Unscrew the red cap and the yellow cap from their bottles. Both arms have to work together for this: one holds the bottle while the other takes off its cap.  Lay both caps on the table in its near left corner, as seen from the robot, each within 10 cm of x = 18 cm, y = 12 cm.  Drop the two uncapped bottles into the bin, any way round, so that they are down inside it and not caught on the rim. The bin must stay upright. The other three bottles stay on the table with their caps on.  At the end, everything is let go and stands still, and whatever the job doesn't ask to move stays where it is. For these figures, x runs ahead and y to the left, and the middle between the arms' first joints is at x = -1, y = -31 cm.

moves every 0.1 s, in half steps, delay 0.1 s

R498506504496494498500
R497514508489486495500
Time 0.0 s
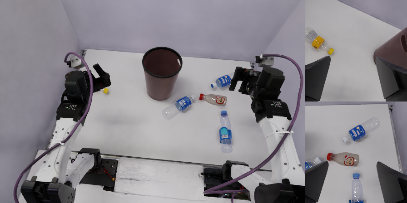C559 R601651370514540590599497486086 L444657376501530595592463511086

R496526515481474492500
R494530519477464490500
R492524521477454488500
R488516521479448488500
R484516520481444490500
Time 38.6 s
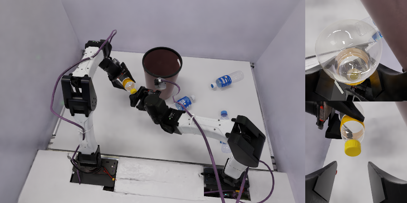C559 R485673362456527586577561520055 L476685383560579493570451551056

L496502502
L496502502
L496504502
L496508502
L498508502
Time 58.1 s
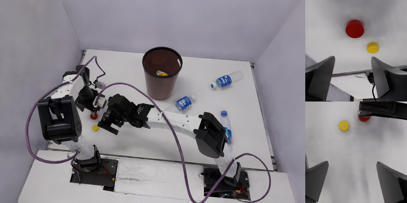C559 R453692338425562525525492596086 L423707356498600503593503463069

hold
L502500496
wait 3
L502512504498502498500
L505526511496502498500
L506552515494504499500
L508570519494504499500
L506572521
L507564525504506500500
L505548528508506501500
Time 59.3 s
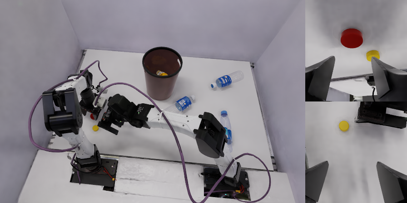C559 R453692338425562524525492596086 L423718355500600494593498462069

L505536530510506501500
L505522528510504501487
L507510523510504501487
L506504521508504501491
L508502517508504501500
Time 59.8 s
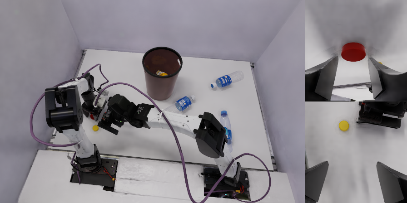C559 R453692338426562524525492596086 L423723356500600495592499462057

L508502515506504499500
L508500515506504499500
L505500513506502499492
L505500511504502500492
L503498508504500500494
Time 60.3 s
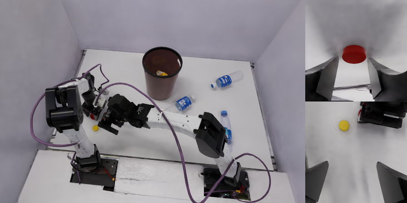C559 R454692338426562524525492597086 L423724358499600497592500461052

L502498504
hold
hold
L500498500500500500460
L500498500500500500460
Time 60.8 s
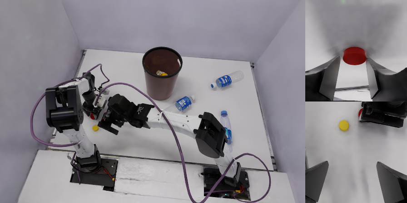C559 R454692338426562524525492597086 L423724358499600498592500461044

L500498500500500500462
L500498500500500500462
L500498500500500500462
L500486500
L500474500
L493450495498500498490
L489430493496500498490
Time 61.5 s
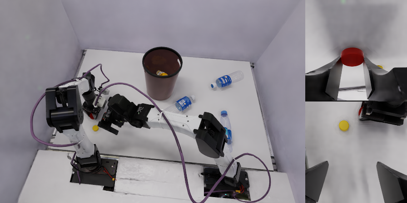C559 R454692338426562524525492597086 L423724358499600498592500461038

L472426481496500498490
L458436462494502497490
L445464442494502497490
L440482434496502496490
L449508439500504498490
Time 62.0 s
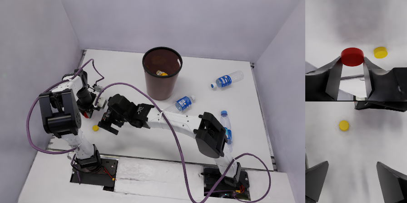C559 R454692338426562524525492597086 L419715356500600497592499461038

L460528444502506500490
L474538467504506502490
L481542488506506503490
L485534506508504503490
L485528510508502503490
